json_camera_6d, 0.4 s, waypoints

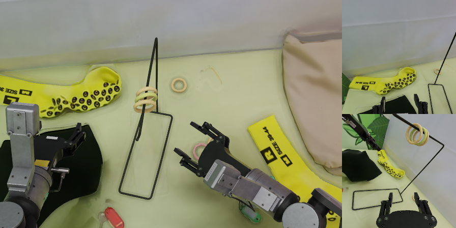R 36 51 865, -72 -49 50, 53 -85 -7, 52. L -218 28 864, 6 -55 83, 100 8 -2, 70. Camera 983, 0 -35 -94
{"right": {"position": [0.036, 0.051, 0.865], "rotation": [-0.455, -0.210, -0.866, 0.526, -0.847, -0.071], "gripper": 0.052}, "left": {"position": [-0.218, 0.028, 0.864], "rotation": [0.061, -0.830, -0.555, 0.996, 0.084, -0.015], "gripper": 0.070}}

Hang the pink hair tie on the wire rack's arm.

{"right": {"position": [0.072, 0.065, 0.952], "rotation": [-0.622, -0.388, -0.680, 0.325, -0.918, 0.226], "gripper": 0.052}, "left": {"position": [-0.218, 0.028, 0.864], "rotation": [0.061, -0.830, -0.555, 0.996, 0.084, -0.015], "gripper": 0.070}}
